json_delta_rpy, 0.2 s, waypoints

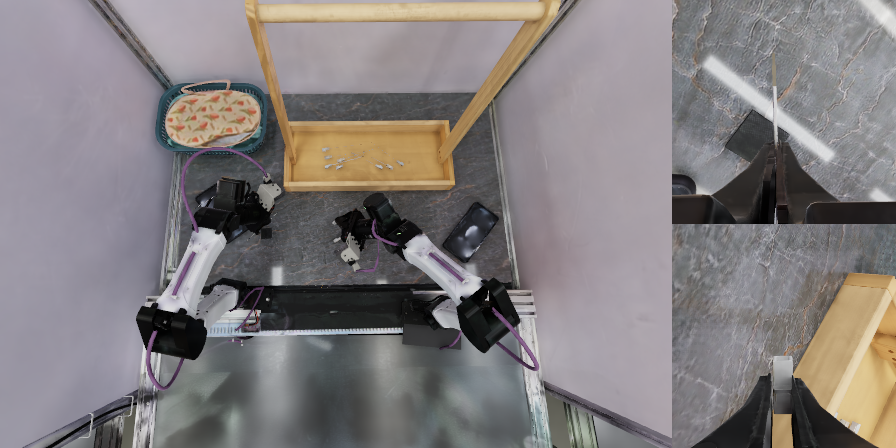R 245 17 118, -4 81 -59, 44 54 71, 8. L 237 230 111, 33 -43 -84, -66 -74 13, 0. Camera 47 10 1004, 21 2 -98, 9 -100 0

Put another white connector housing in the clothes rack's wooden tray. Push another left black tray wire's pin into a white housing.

{"right": {"position": {"x": -4.7, "y": 7.6, "z": 20.0}, "rotation": {"roll": 3.6, "pitch": -5.4, "yaw": 3.1}, "grip": 0.00}, "left": {"position": {"x": -49.9, "y": -115.0, "z": 20.0}, "rotation": {"roll": -9.3, "pitch": 11.8, "yaw": 8.2}}}
